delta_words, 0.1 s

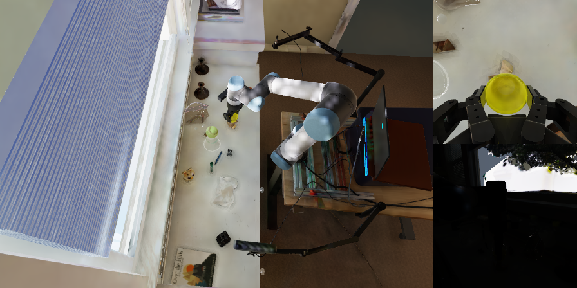R 93 1310 848, 0 100 0, 70 0 72, 54. Camera 1404, 0 89 46, 100 0 0

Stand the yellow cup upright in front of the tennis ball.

R left 1 up 4 away 1 tipaway 0 close 40
